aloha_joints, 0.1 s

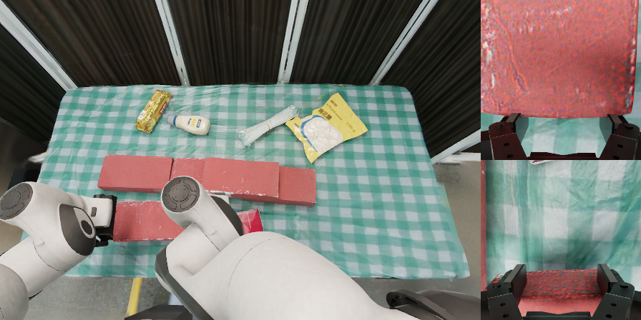R joints 34 10 12 -142 0 154 87, 337 109 90, 1 6 -100, -100 -7 -2, 59. L joints 45 -14 -30 -166 -24 153 79, 322 359 99, 3 -7 -100, -100 -8 -3, 59. Camera 210 -32 881, 38 3 -92, 3 -100 -2
[0.792, -0.238, -0.515, -2.905, -0.418, 2.672, 1.376, 0.70, 0.593, 0.166, 0.209, -2.476, 0.003, 2.692, 1.513, 0.70]

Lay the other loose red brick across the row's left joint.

[0.772, -0.248, -0.520, -2.910, -0.439, 2.634, 1.375, 0.70, 0.593, 0.176, 0.234, -2.451, 0.058, 2.681, 1.490, 0.70]
